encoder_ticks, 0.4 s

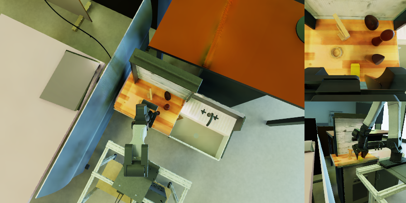R joints 25 98 36 -6 11 22, 262 103 28, 42 -2 -91, 0 -100 2, 63. Camera 196 27 1287, 14 7 -99, 44 -90 0
2332,3162,2462,1979,2177,2300,63

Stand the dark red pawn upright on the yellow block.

2276,3009,2506,1877,2223,2300,58
